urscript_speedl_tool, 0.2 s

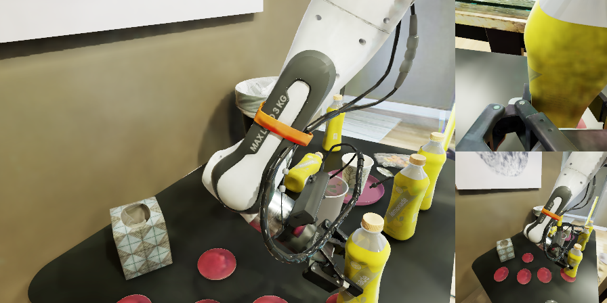R 219 463 369, 78 50 -38, -45 2 -89, 60. Camera 564, -2 46 89, 100 5 0

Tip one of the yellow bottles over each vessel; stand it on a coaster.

speedl(in_tool([0.002, -0.002, 0.000, 0.00, 0.00, 0.00]), a=5)
rq_move(193)
